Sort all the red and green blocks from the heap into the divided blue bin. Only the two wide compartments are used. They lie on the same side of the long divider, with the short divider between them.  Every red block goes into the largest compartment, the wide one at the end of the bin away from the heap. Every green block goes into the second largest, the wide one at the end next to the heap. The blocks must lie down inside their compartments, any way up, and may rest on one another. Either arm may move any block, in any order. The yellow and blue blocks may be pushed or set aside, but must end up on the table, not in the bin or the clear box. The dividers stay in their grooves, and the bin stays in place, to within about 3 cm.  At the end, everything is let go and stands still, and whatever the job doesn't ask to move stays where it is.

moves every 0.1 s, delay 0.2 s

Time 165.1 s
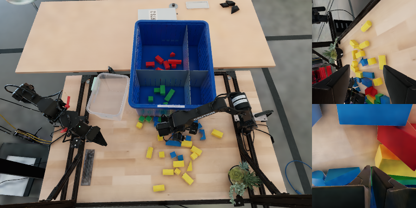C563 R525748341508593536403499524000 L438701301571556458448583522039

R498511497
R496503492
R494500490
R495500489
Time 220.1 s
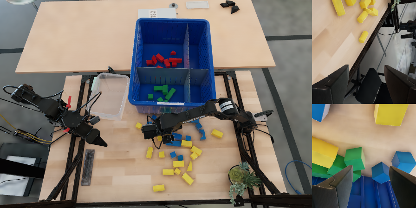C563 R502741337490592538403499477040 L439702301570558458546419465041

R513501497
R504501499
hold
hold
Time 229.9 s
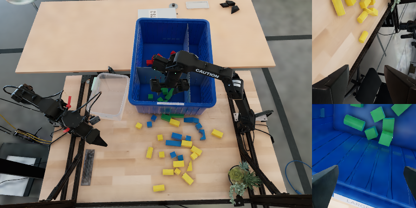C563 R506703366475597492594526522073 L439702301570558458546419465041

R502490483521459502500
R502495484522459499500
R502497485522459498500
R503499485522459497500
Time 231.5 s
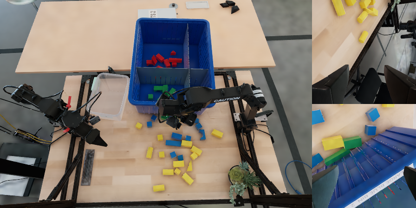C563 R510702341471591530417461540073 L439702301570558458546419465041

R515564501507482479500
R515562505501491483500
R514553506499495487500
R510538505498497492500
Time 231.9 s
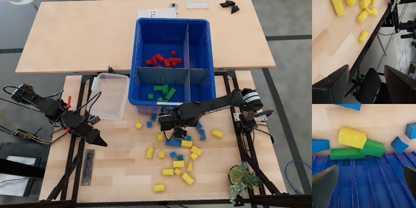C563 R516725339487592537401487496073 L439702301570558458546419465041

R508529504498498494500
R503514502499499497500
R501504501
hold
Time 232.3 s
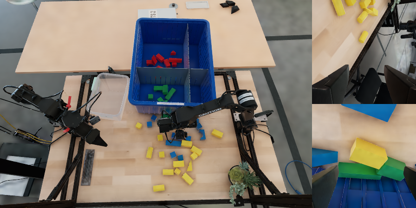C563 R520740341496594534400498492073 L439702301570558458546419465041

hold
hold
hold
hold
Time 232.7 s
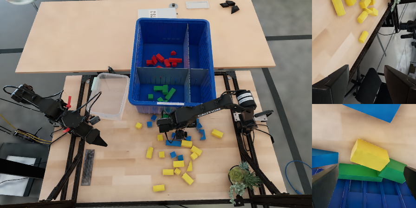C563 R520740341496594534400499492073 L439702301570558458546419465041

R500510502500499500500
R499518506
R500524508
R500524509500499499500
R499522507
R499519506
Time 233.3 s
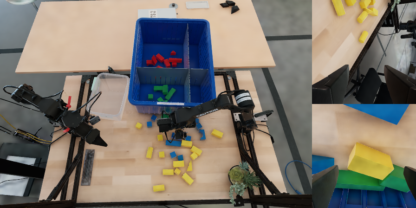C563 R520747343496594534400499491073 L439702301570558458546419465041

R500511503500500500474
R501504501500500500474
R501501499500499500483
R500500499500499500487
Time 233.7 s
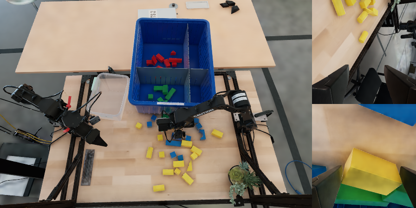C563 R520753345496594534400499491063 L439702301570558458546419465041

R500500499500500500487
R500500500500500500487
hold
hold
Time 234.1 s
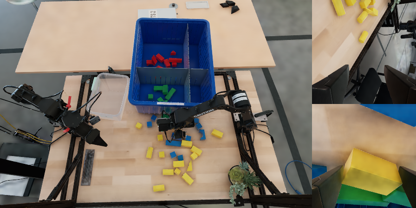C563 R520753345496594534400499490061 L439702301570558458546419465041

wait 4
R500487500
R500475500
R505466494499502500490
R509465489499504500490
R522471474498509500490
R532477463498514499490
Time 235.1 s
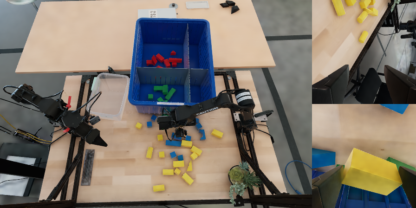C563 R521743344497594534400500491061 L439702301570558458546419465041

R542488453498517499490
R545494449498518499490
R548503449499519499490
R548507449500519500490
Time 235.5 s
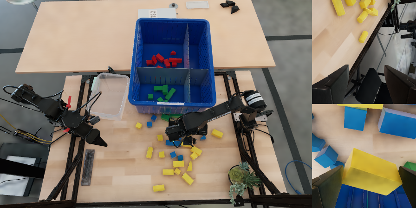C563 R532735332503595532400501507061 L439702301570558458546419465041

R543517458501516500490
R536522466501513501490
R524529482501508500490
R515533491501504500490
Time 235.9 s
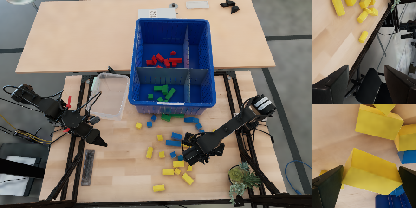C563 R553740311511594531406500534061 L439702301570558458546419465041

R507528499
R502521502
R500510502500501501514
R500504501500500500514
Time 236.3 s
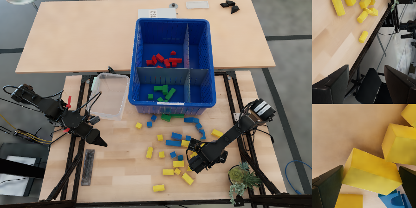C563 R559751308512594531408499539061 L439702301570558458546419465041

R499500500500500500511
hold
hold
hold
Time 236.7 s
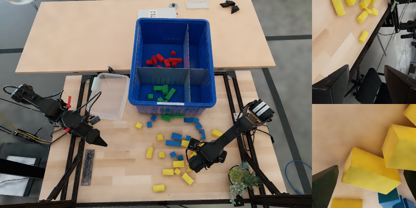C563 R559753309513594531408499539073 L439702301570558458546419465041

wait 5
R499486496 L512506506507495505526
R496472491 L523514513513490509526
R495451487491501509500 L539523522522484513516
R496438487483502518500 L549531528529481517500
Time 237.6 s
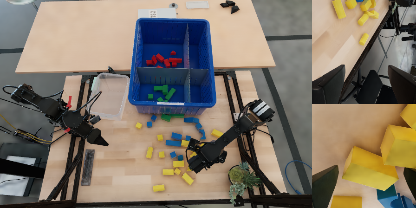C563 R558749308512594532408499539073 L441702303570561464550421463057

R500437491474502528500 L557533532532481517500
R503442496470502533500 L559536534532482517500
R504447499468501536500 L560534533530485514500
R505449500468500538500 L560533533530487512500
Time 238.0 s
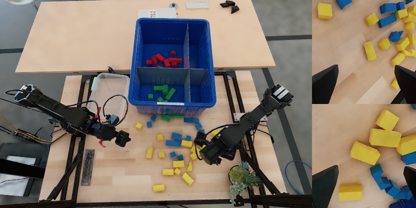C563 R558726304486599506411485543073 L461715315555583509576454454066

R506456502473499535500 L560533532528489509500
R506462502477499531500 L559532532526490507500
R505472502483499523500 L553529528522492504500
R504480502488500517500 L547525525519493502500
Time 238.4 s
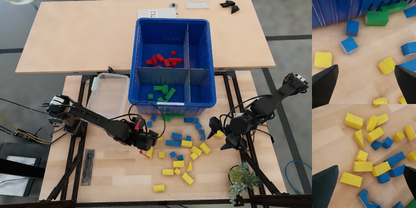C563 R559707304443575467424465554073 L484730329536579549589487457066

R502490501494500509500 L535518518513495500500
R501497500498500503500 L526513514509496500500
L513507507505498500500
L504502502
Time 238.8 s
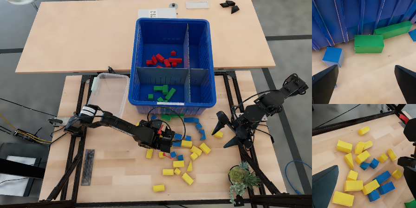C563 R561699305429555456431459560073 L501739338528567569593499463066

hold
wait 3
L504506507
L507514514
L509517518
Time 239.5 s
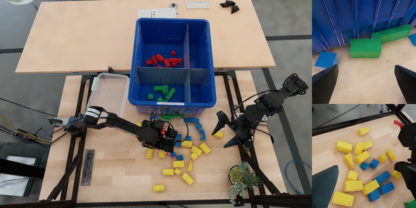C563 R561699305429555456431459560073 L503741340527565571593500464066

L508518517
L509517518
L509517519
L508515517
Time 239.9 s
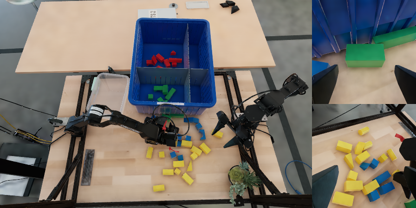C563 R561699305429555456431459560073 L506747347527565571593500464066

L506514515
L503508507500500500474
L501502502500500500474
L500500499500500500483
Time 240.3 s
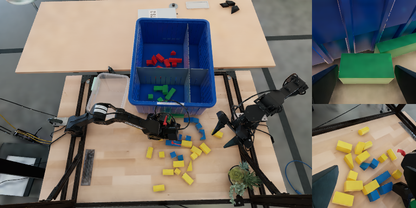C563 R561699305429555456431459560073 L508753353527565571593501464062

L500500500500500500486
L500500500500500500486
L500500500500500500486
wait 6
L498487496
L496474492
L494455483504502500490
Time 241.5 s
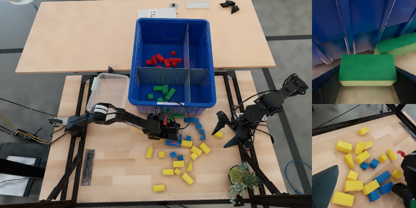C563 R561699305429555456431459560073 L508753353527565571593501464054

L492445476507503501490
L491436472507504500490
L490433472506505500490
L490431478504504498490
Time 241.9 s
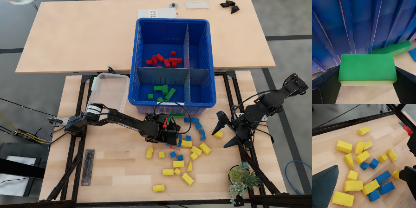C563 R561699305429555456431459560073 L506735346528561574592504461054

L490431484502504497490
L492439500500501497490
L493448514500498498490
L494464534495493497490
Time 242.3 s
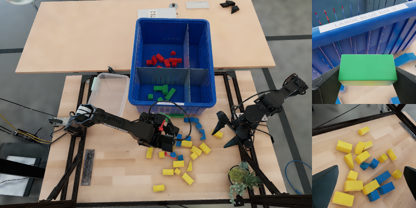C563 R561699305429555456431459560073 L503708337534556575590504456054

L495475546490489496490
L496495559484483495490
L497507565480480495490
L497526565480480497490
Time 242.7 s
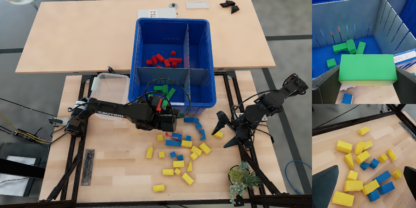C563 R561699305429555456431459560073 L501694352528562574594497467054

L498536561482482499490
L498547554487478498490
L497553550490473496490
L495557542496468493490
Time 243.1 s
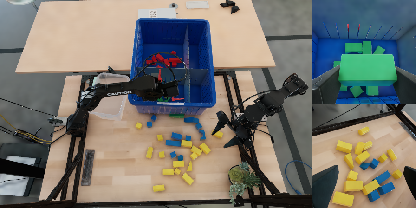C563 R561699305429555456431459560073 L498705378511578562599488497054

L493559536500467492490
L494554526502477494490
L495547520502487497490
L497534513501495500490
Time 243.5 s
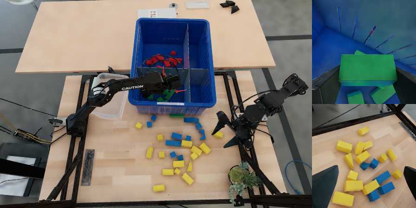C563 R561699305429555456431459560073 L494728393493580559590479538054

L500523509
L501510504500500499514
L500504501500501500514
L500500500500500500511
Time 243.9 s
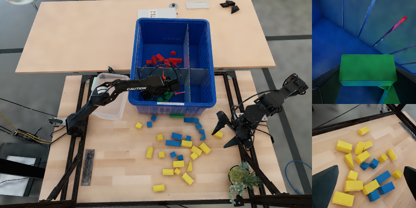C563 R561699305429555456431459560073 L493741398489579560587478545055

hold
hold
hold
hold
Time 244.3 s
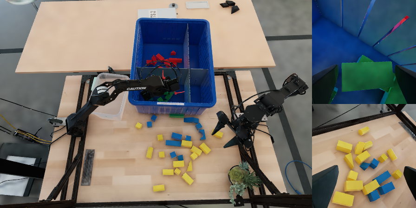C563 R561699305429555456431459560073 L493741399490580560587478545067

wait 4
L497487496
L496473493
R496505504499506495484 L498454486500503498500
R492510508498513490484 L502442482499506497500
R486517515497525486489 L500437474497514498500
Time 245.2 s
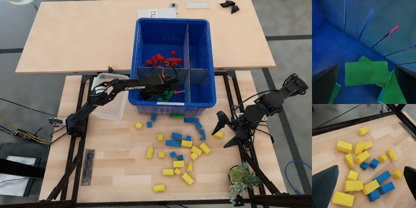C563 R561699305429555457431460560071 L492734397490580560587477544067

R482522520497532483500 L495439469496521501500
R480526524498539483500 L484447461497519498500
R479528525499542485500 L473455454497514495500
R478529526502544490500 L465466448496512493500
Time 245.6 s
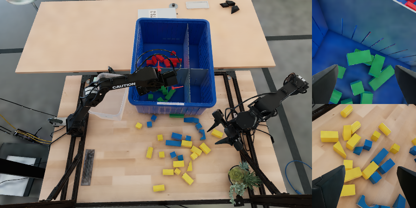C563 R555707311430569480451474583058 L492709386504582557594477527067

R478528527503545494500 L462471446497512492500
R479528528505545499500 L459482444495514490500
R480528530506545503500 L458490442492517490500
R479528532506544509500 L458500441489520489500
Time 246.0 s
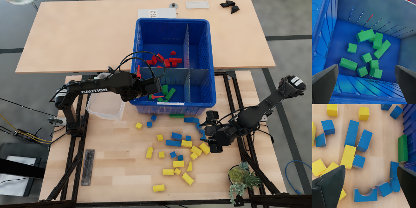C563 R546719321442578524504474596058 L479695364523583552594467511067

R480527534505543513500 L458507439487522489500
R480527536503542517500 L458511439486525488500
R481526537501540519500 L458513439485528487500
R483524536499534518500 L459514439484531486500
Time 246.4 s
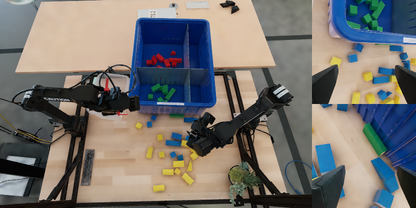C563 R537730334458568560562472574058 L464694340548583529587452492067

R485520532498529517500 L458513440484533484500
R489515525499521513500 L462511447485531485500
R492511519499516511500 L466511453487528486500
R495506509499508506500 L475508466490520490500
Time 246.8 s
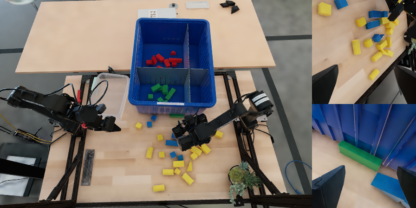C563 R531739348474561575592492538058 L448699315568572487567431471067

R498502503500503502500 L481506474492516492500
L491502488496508496500
L497501496499503499500
hold
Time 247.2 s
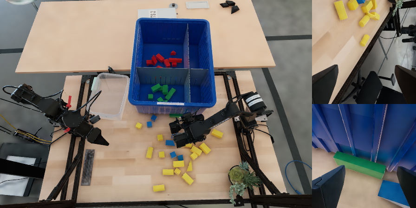C563 R529741351478560577596499528058 L439701302570558460547419465067

hold
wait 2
R499506502
R498511503
R498514503
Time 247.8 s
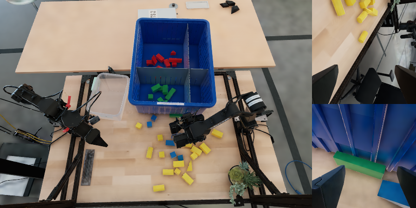C563 R529741351478559577596499528058 L439701301570558458546419465067

R498514503
R499514503
R499514503
R500513503
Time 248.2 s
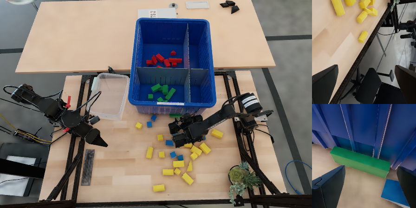C563 R528747352478559577596499528058 L439701301570558458546418465067

R500510503
R499507502
R498505501
R494502500
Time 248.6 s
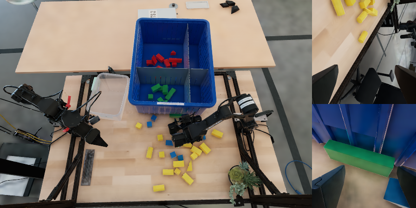C563 R528751353478559577596499528058 L439701301570558458546418465067

R490500499
R488500498
R487500497
R487500497
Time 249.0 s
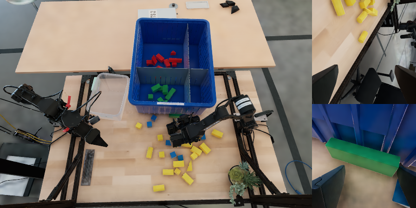C563 R526752353478559577596499528058 L439701301570558458546419465067

R486499497
R486500497
R487500497
R487500497
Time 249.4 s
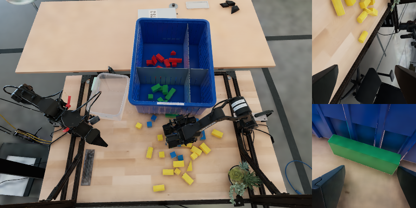C563 R520752352478559577596499528058 L439701301570558458546419465067

R487499498
R486499498
R487500498
R493501499
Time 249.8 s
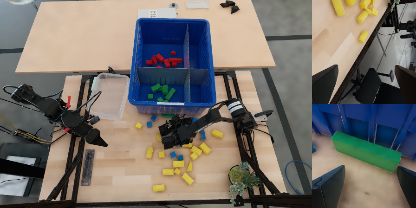C563 R515752351478559577596499528058 L439701301570558458546419465067

R497500499
hold
hold
hold
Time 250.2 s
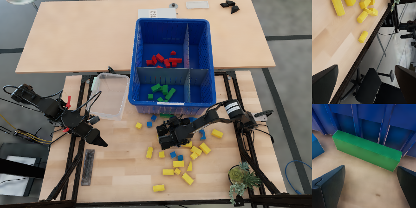C563 R513752350478559577596499528058 L439701301570558458546419465067

R503501502500497500500
R506501505500494500500
R506500508500493500500
R505499508500493500500
R502499507500494500500
R501500505500496500500
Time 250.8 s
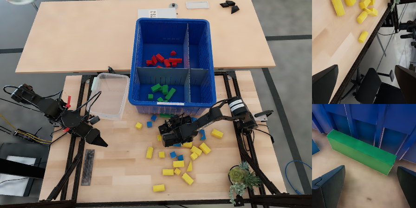C563 R514752353473560575594499535058 L439701301570558458546419465067

R499500502
R497500501
R493499500
R491499500500499500500
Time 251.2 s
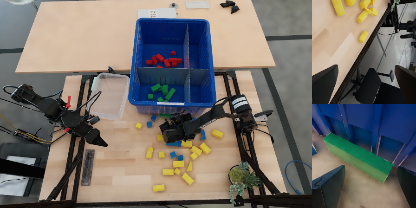C563 R514752354469560574592499539058 L439701301570558458546419465067

R488499497500495500500
R487500494500492500500
R488500491500489500500
R490500491501489500500
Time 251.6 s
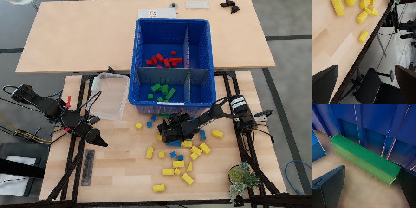C563 R511752354466560573590499543058 L439701301570558458546419465067

R492500491501489500500
R492499490500488500500
R493499490500488500500
R493499490500488501500
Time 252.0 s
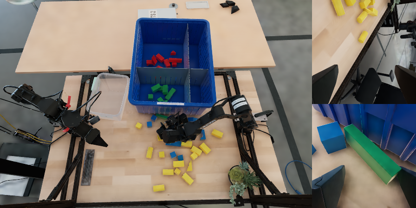C563 R507752350456560567583498556058 L439701301570558458546419465067

R491499488500491500500
R488499487500494500500
R484498484
R483499485
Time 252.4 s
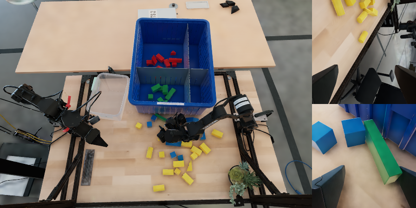C563 R503752345447560560574498568058 L439701301570558458546419465067

R484499485
R485499486
R494488492
R503475496
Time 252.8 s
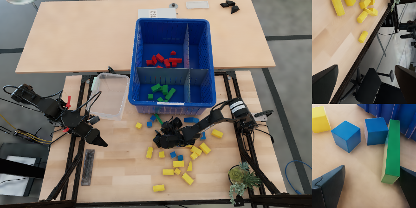C563 R497752339445560559572498569058 L439701301570558458546419465067

R506474499498505500469
R504478500496509499468
R502486499494513497480
R502491500493515497500
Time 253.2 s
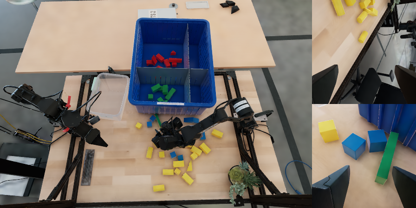C563 R498744338448561560575499566038 L439701301570558458546419465067

R503495501493517497500
R504497501492517496500
R504496501492518496500
R504497501492518497500
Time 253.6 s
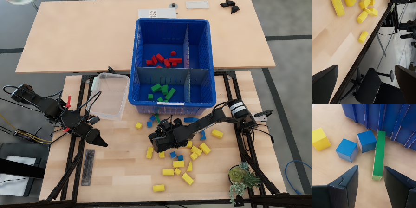C563 R499741337464568564587500549027 L439701301570558458546419465067

R504499501494515497500
R504499501495512498500
R502499500497506499500
hold
